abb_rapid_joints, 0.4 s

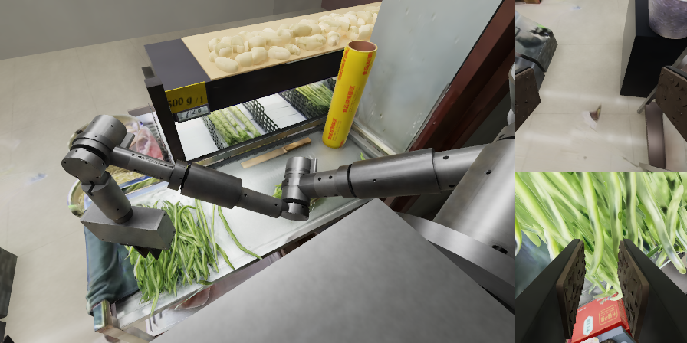R joints 155 -120 -103 -67 19 117 96, 410 53 106, 0 0 -100, -64 -77 0, 20. L joints 119 124 -87 -109 10 26 -3, 438 456 -15, 79 3 -61, 2 -100 -2, 78. Torso joints 397. Base. Head -32 49. Camera 74 -32 661, 56 -35 -75, -53 -85 0
T_ROB_R: MoveAbsJ [155.4,-119.6,-102.6,-66.9,19.2,116.8,95.8], vmax, fine, tool0;
T_ROB_R: g_MoveTo 20.4;
T_ROB_L: MoveAbsJ [118.6,124.1,-86.6,-109.4,10.4,26.1,-2.6], vmax, fine, tool0;
T_ROB_L: g_MoveTo 77.7;
Set_torso [396.7];
Set_base [0.0,0.0,0.0];
Set_head [-31.6,48.7];

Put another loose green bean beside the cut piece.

T_ROB_R: MoveAbsJ [154.4,-119.4,-103.2,-65.8,19.0,114.6,95.9], vmax, fine, tool0;
T_ROB_R: g_MoveTo 20.8;
